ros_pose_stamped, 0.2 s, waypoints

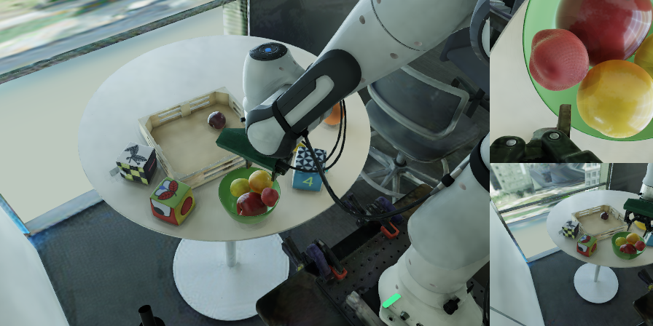R 407 109 123, 0 1 -100, 92 39 0, 68. Camera -72 493 879, 53 -37 -76, -57 -82 0
pose: {position: {x: 0.4072, y: 0.1091, z: 0.1232}, orientation: {x: -0.550, y: -0.835, z: -0.004, w: 0.001}}
gripper: {position: 0.0683}

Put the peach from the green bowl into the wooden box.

pose: {position: {x: 0.4080, y: 0.1083, z: 0.1042}, orientation: {x: -0.552, y: -0.834, z: 0.000, w: 0.001}}
gripper: {position: 0.0692}
